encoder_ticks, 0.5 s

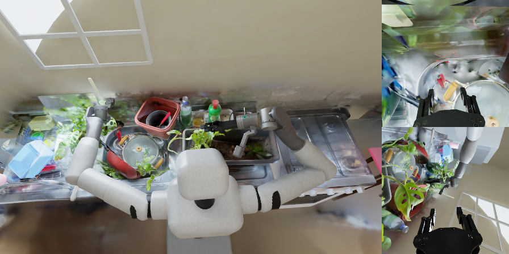R joints 66 70 -37 -123 14 -37 47, 295 -33 439, 11 93 -36, -22 38 90, 46. L joints -89 62 95 -67 -105 67 13, 529 465 116, 31 1 -95, 1 -100 -1, 56. Camera -160 48 1242, 50 -2 -87, -6 -100 -1
2800,2840,1627,643,2209,1632,2581,46,1032,2756,3127,1289,855,2806,2197,56

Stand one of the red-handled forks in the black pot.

2800,2840,1627,643,2209,1632,2581,46,1075,2738,3142,1334,864,2752,2188,49
